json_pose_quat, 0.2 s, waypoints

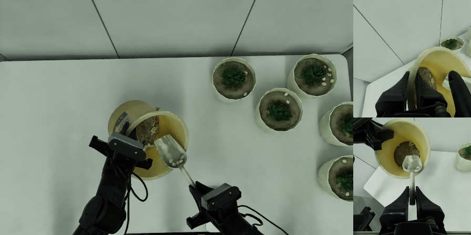R 286 -77 280, 61 51 -61, 40 -86 -32, 11. L 438 70 323, 81 -20 -55, -42 -85 -32, 11. Camera 327 -33 1146, 16 -1 -99, -8 -100 0
{"right": {"position": [0.286, -0.077, 0.280], "rotation": [0.231, -0.889, -0.127, -0.374], "gripper": 0.011}, "left": {"position": [0.438, 0.070, 0.323], "rotation": [0.036, -0.836, 0.274, -0.474], "gripper": 0.011}}

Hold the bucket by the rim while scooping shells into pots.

{"right": {"position": [0.269, -0.093, 0.290], "rotation": [0.220, -0.893, -0.138, -0.367], "gripper": 0.000}, "left": {"position": [0.448, 0.063, 0.260], "rotation": [-0.089, -0.874, 0.234, -0.416], "gripper": 0.000}}
